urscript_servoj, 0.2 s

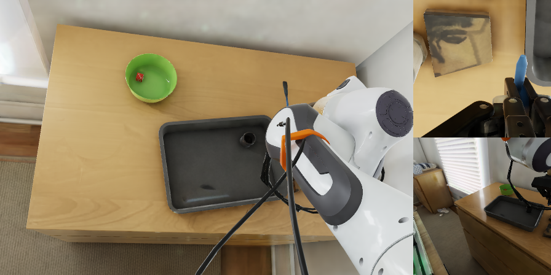R joints -63 44 33 -104 -21 155 -30, 609 -359 88, 30 3 -95, -9 100 0, 7. Camera 287 4 850, 32 -20 -93, 4 -97 23
servoj([-1.1071, 0.7660, 0.5724, -1.8093, -0.3598, 2.7113, -0.5220])
rq_move(235)

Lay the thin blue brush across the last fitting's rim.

servoj([-1.1351, 0.7996, 0.5725, -1.7476, -0.3501, 2.6759, -0.5618])
rq_move(254)
